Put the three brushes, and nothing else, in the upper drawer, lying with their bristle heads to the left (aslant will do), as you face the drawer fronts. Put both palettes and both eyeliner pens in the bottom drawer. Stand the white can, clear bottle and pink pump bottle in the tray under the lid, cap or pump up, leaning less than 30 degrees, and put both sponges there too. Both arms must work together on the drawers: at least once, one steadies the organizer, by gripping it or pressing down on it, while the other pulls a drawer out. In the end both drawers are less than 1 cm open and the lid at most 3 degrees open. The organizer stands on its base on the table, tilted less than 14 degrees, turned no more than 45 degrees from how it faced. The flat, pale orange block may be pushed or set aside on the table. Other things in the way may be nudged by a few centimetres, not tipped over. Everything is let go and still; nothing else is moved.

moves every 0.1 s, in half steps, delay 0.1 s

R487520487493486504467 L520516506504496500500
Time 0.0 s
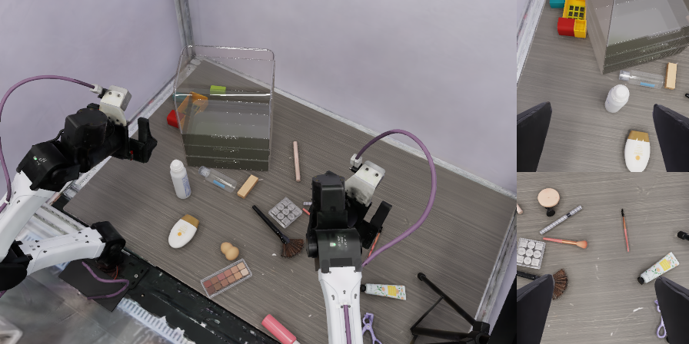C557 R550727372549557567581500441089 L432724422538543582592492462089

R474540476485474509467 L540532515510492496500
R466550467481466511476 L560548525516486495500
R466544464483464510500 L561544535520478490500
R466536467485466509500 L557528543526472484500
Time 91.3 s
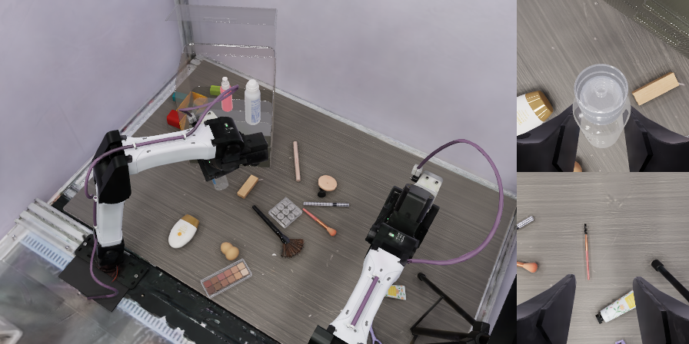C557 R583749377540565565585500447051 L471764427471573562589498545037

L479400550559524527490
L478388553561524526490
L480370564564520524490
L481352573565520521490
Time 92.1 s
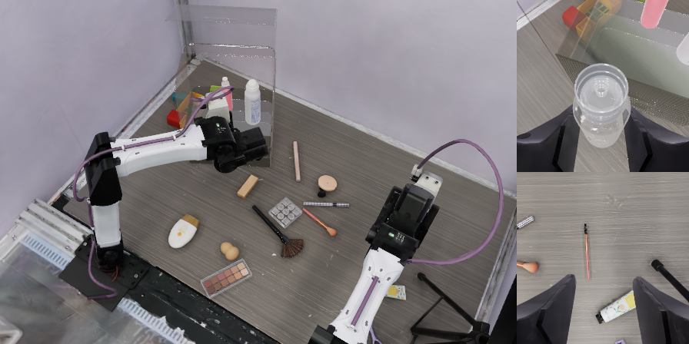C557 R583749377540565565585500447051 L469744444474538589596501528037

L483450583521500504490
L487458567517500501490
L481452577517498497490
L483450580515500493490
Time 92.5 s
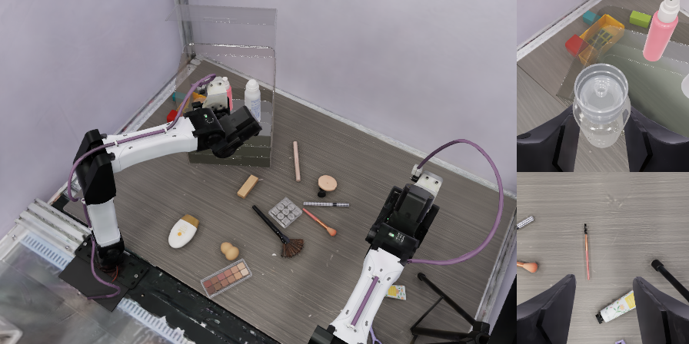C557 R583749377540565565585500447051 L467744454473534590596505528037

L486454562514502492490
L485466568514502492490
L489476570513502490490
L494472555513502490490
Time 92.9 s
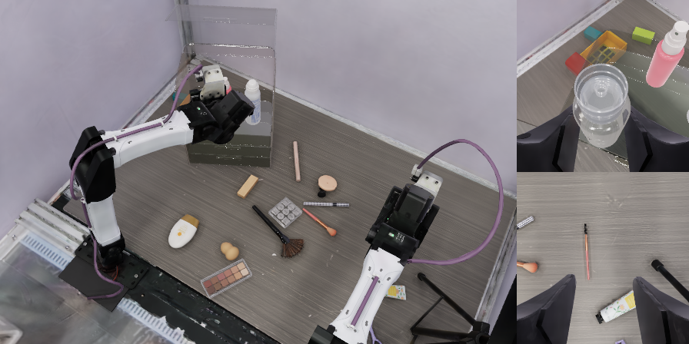C557 R583749377540565565585500447051 L465746464472533590596506527037

L493482561512502488490
L495500564513502490490
L499504552509502492490
L500518549509502492490
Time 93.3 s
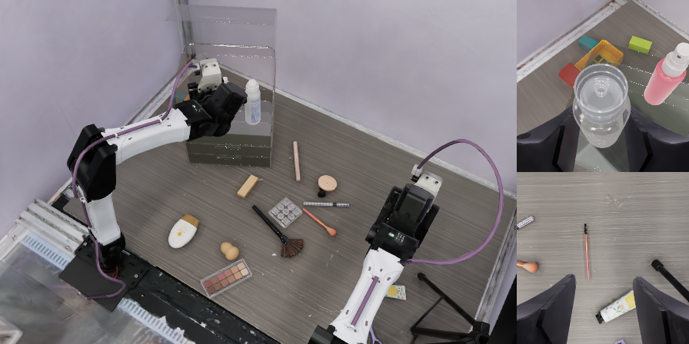C557 R583749377540565565585500447051 L462749472473533590596504528037

L505522544509502492490
L506516534511502491490
L504518530509502492490
L505510527511500491490
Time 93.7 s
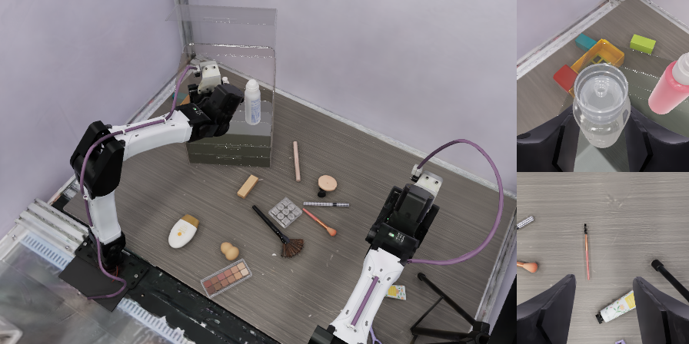C557 R583749377540565565585500447051 L462756476473533590596505527037

L504508526511500491490
L503504524511500491490
L502502522509500492490
L503496520512500493490
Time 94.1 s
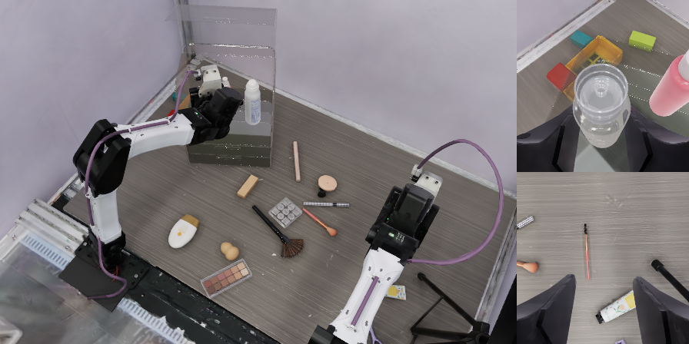C557 R583749377540565565585500447051 L462760477474533591596504526037

L503494517512498493490
L502490515510498494490
L501490513509498492490
L500494512509498495490
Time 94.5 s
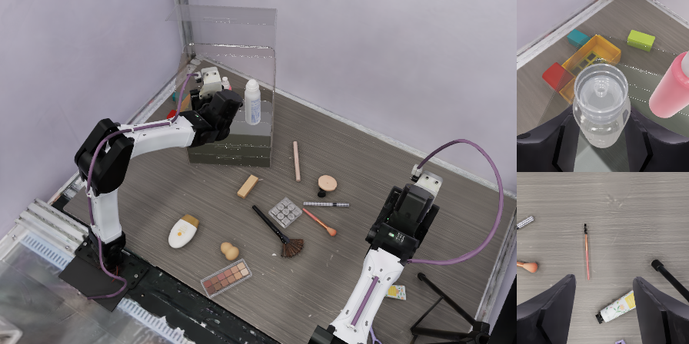C557 R583749377540565565585500447051 L463762478475532591597503526037

L500498512509498495490
L499498510507498496490
L497498511505498497490
L496498509
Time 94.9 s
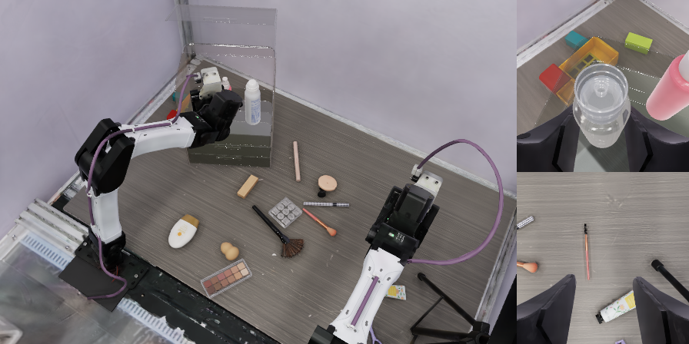C557 R583749377540565565585500447051 L463762479475531592596501526037

L495498508
L495498508
L495498508
L497498507
L497498507
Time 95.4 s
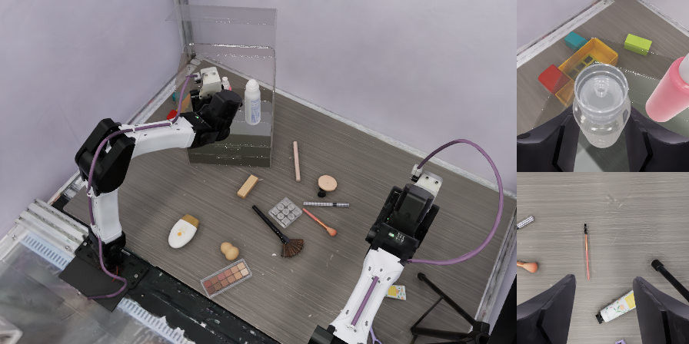C557 R583749377540565565585500447051 L463762479475531592596500527037

L498498504
L498498501
hold
hold
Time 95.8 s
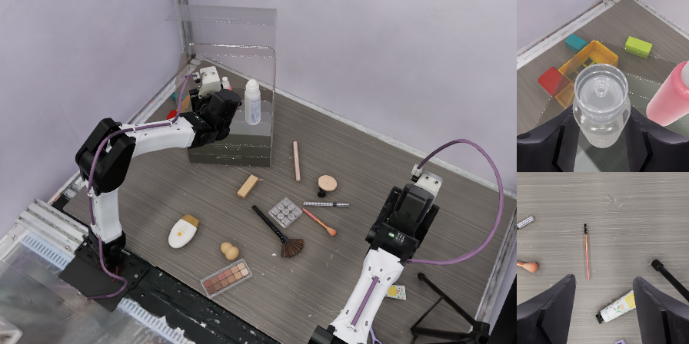C557 R583749377540565565585500447051 L463762480474530592596500527037

hold
L501498497500500500528
L500498500500500500528
L501498497500500500525
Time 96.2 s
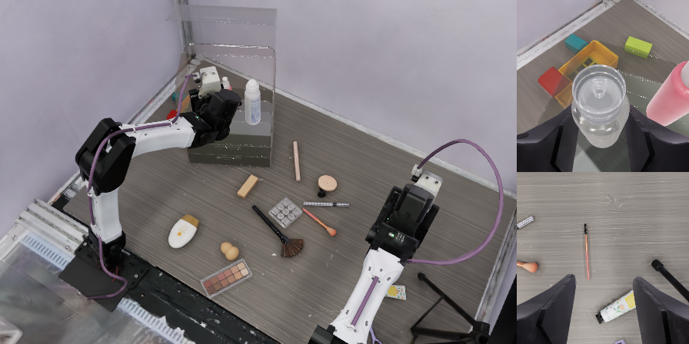C557 R583749377540565565585500447051 L463762480474530592596500527062

hold
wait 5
L497494480
L493490462
L496470444
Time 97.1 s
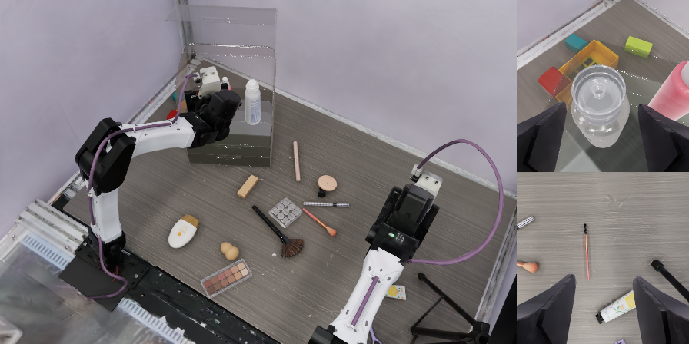C557 R583749377540565565585500447051 L462763479474531591596502527064

L504442430
L517412424507500493500
L520400422506502491500
L520404422506508491500
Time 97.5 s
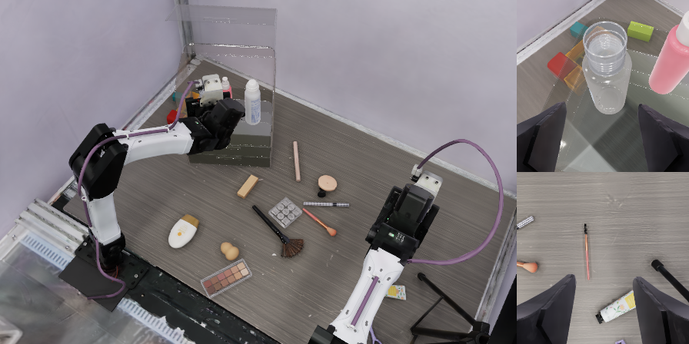C557 R583749377540565565585500447051 L466757468477531592597503523064

L514416419506512494500
L503438432504510495500
L505446431503512498500
L506454429502514499500
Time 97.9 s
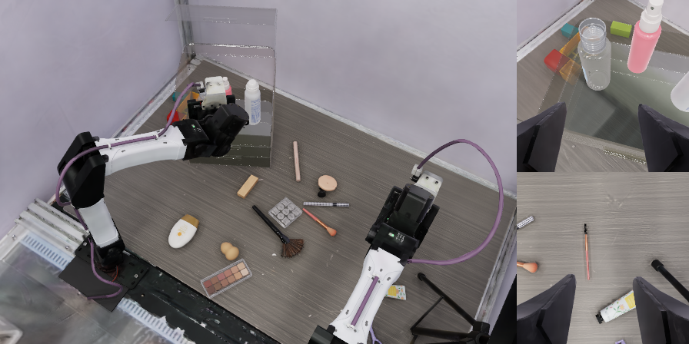C557 R583749377540565565585500447051 L469747457486531594599500515064

L506460438502514499500
L520466434501518497500
L531476436498522497500
L530486449496518498500
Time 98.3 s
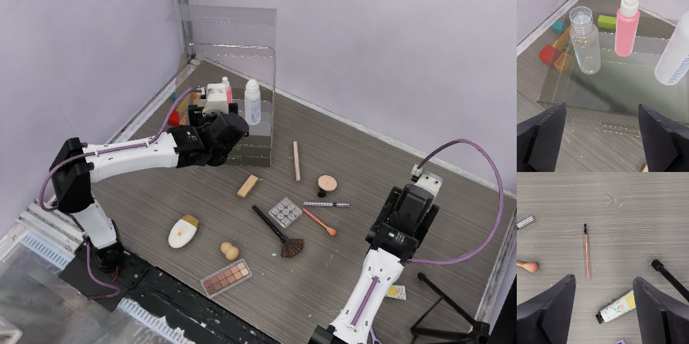C557 R583749377540565565585500447051 L474744448495531595600501504064

L547504462493522497515
L557518479490522495515
L577530484487526494511
L568526489490522495500
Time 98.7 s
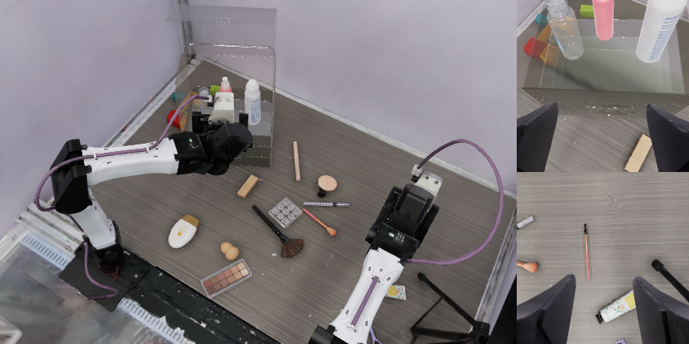C557 R583749377540565565585500447051 L479746443504534594600501495078

L580532486488524496500
L588528486488526496500
L599530486487530494500
L583520489490524495500
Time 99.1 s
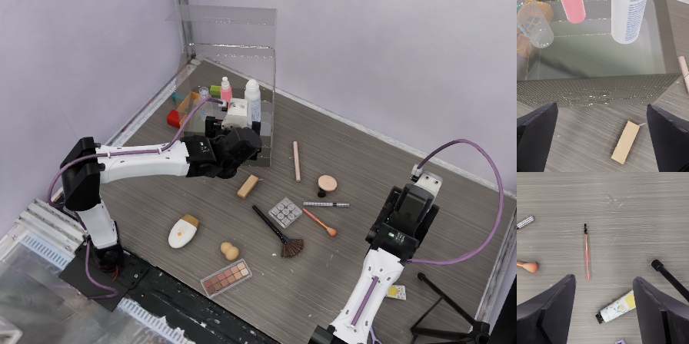C557 R583749377540565565585500447051 L489753441512541590599503485079

L583522487490526495500
L589520485489528493500
L603524484489532493500
L585518486490526495500
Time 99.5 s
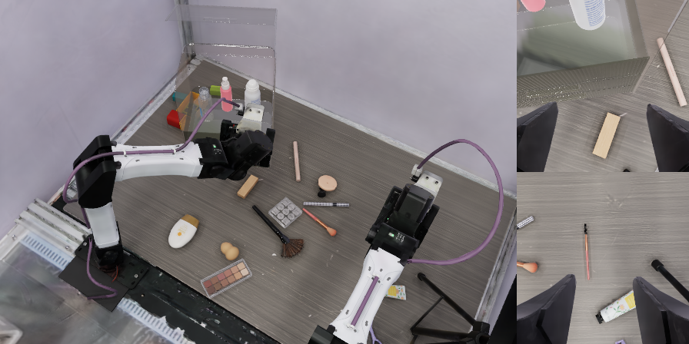C557 R583749377540565565585500447051 L498760440521546586597503475079

L587520485490526495500
L591520484490528495500
L604524483488532496500
L584518484491526496500
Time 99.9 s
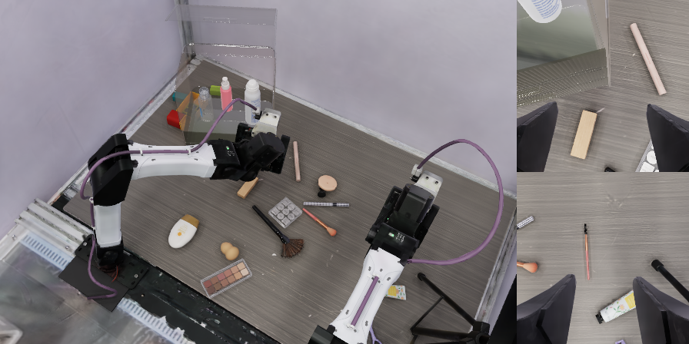C557 R583749377540565565585500447051 L508765439529552580594502465079

L585522481491528496500
L589520481491528496500
L603524481488532496500
L587518485491526496500
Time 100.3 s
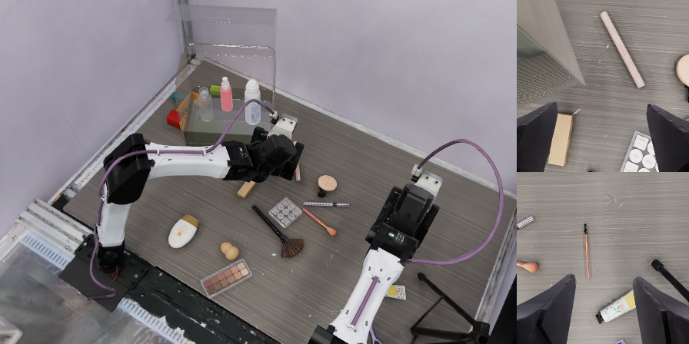C557 R583749377540565565585500447051 L518771437536557574589502455079

L584522479490528499500
L585522478490530499500
L601524478490532499500
L578524478491526501500
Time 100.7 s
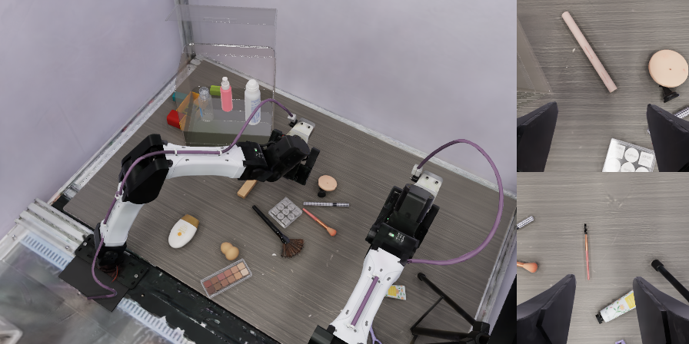C557 R583749377540565565585500447051 L529776436543560567584500446079

L568528477490526504500
L558524476491524505500
L562516479492524502500
L557516479492522502500
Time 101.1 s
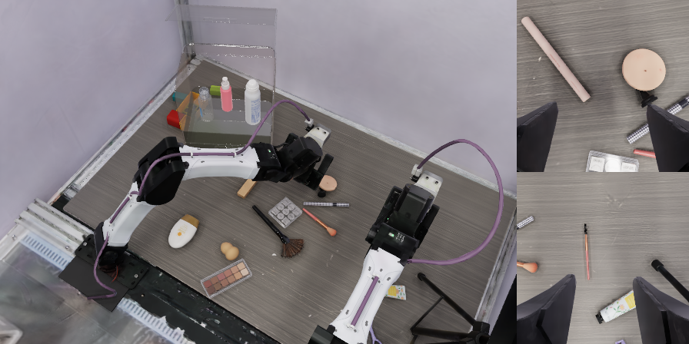C557 R583749377540565565585500447051 L538781435547564561579500438079

L540514480494518501500
L535512481495516503500
L532508483496514500500
L536504483496514500500
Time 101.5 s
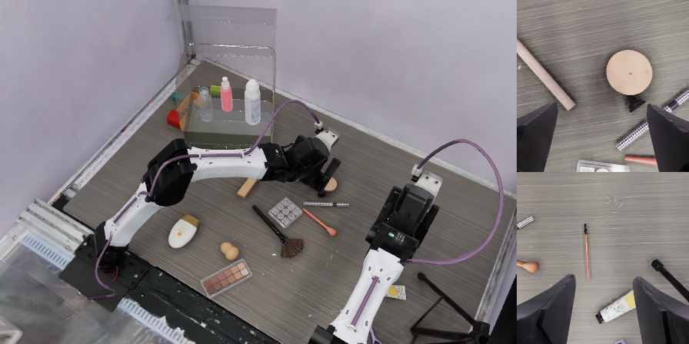C557 R583749377540565565585500447051 L542784434549566556575500434079

L535506484496514500500
L532506483496512500500
L532506483496512500500
L530506484497512499500
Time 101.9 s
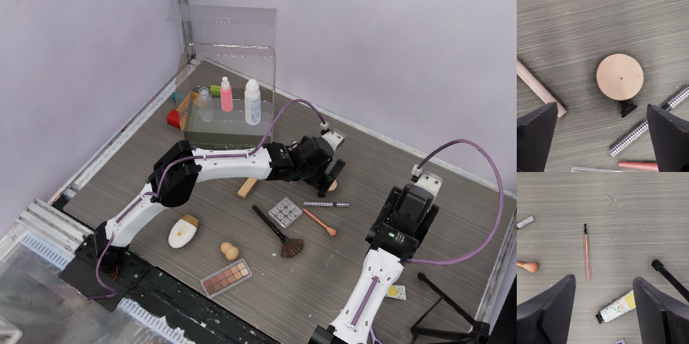C557 R583749377540565565585500447051 L544785434550568554573500432079

L526502484497510499500
L519500486497508499500
L517496485499508498500
L518494487499508498500
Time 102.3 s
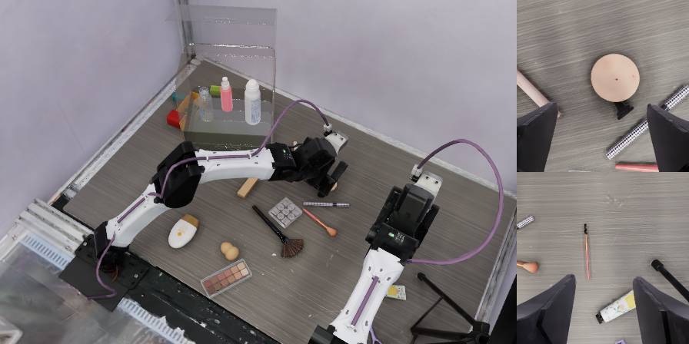C557 R583749377540565565585500447051 L546786433550569553572500431079

L516494488499506498500
L516494488498506497500
L514496489500506496500
L509500492
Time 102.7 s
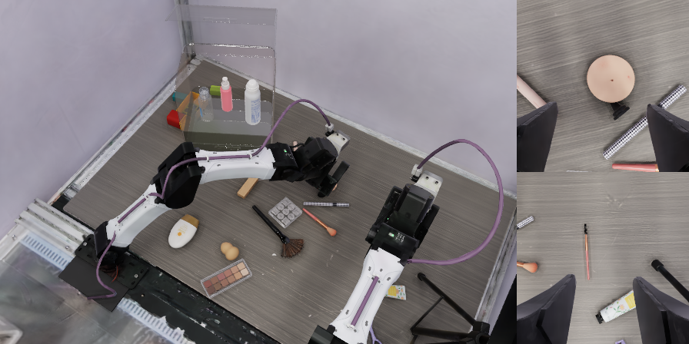C557 R583749377540565565585500447051 L547786432552569551571500429079

L505500497
L504500502
L502500503
hold
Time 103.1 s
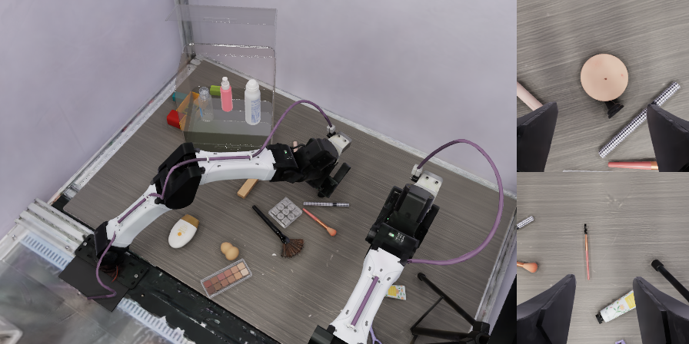C557 R583749377540565565585500447051 L548786431553568550570499428079

hold
L497504502
hold
hold
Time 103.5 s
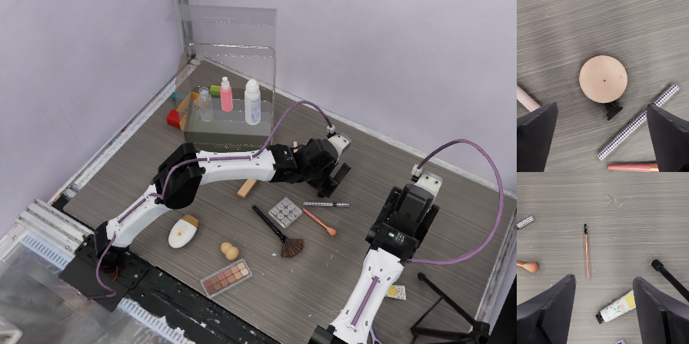C557 R583749377540565565585500447051 L548786431553568550570499428079

hold
L499496503
L499496503
L504512507
L511528510
L516542514
L518556515
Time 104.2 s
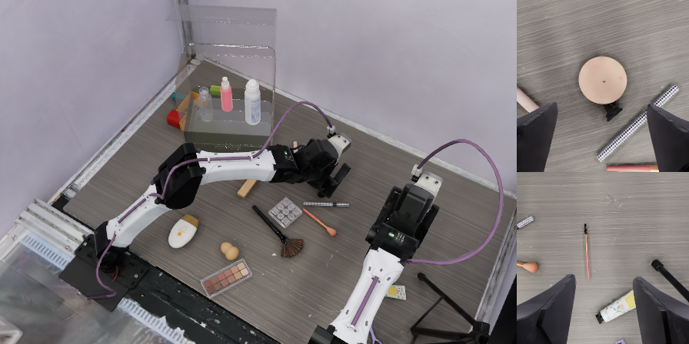C557 R583749377540565565585500447051 L549788431554568551569499428079

L518556515
L519542516
L518520517
L520508521501500495500
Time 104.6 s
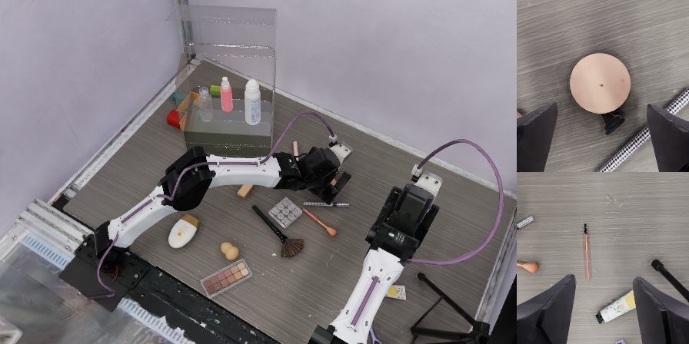C557 R583749377540565565585500447051 L549798432551570550569501428079

L520502521500498493500
L519504519501498495500
L517506516
L513508513
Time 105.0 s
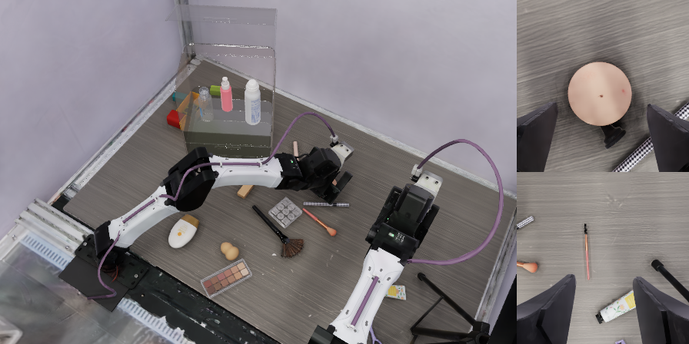C557 R583749377540565565585500447051 L551799433552569550569500428079

L513506513
L511506514
L511504514
L511502514
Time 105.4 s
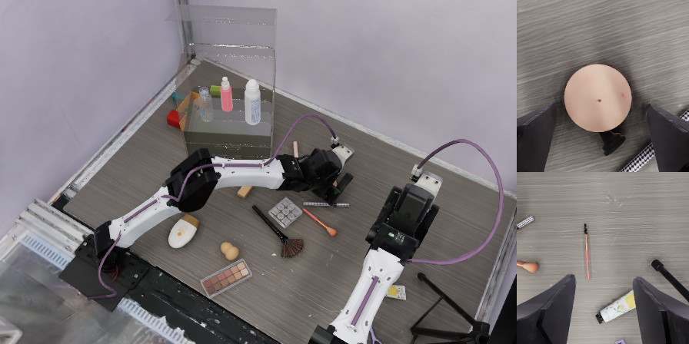C557 R583749377540565565585500447051 L552801433552569550569500428079

L508500514
L508496514
L507496512
L507498512
L507496512
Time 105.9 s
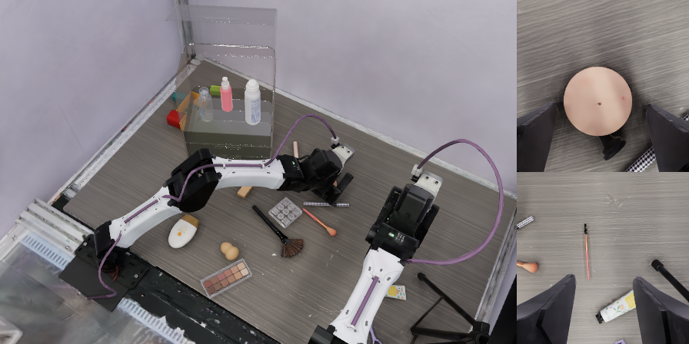C557 R583749377540565565585500447051 L552801434552569550569500428079

L506498510
L503498505
hold
hold
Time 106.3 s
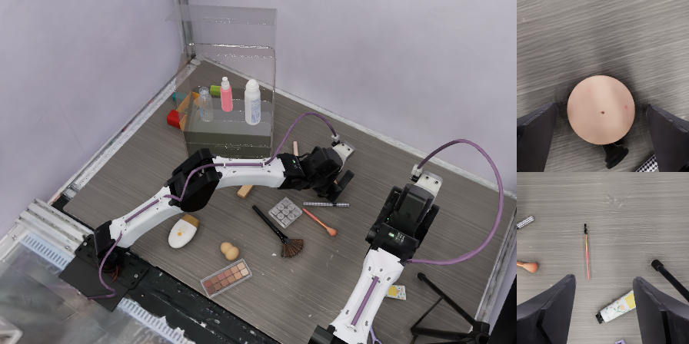C557 R583749377540565565585500447051 L553801436553568551570499429079

hold
L501500497500502500460
L501500497500502500460
L501500497500502500468
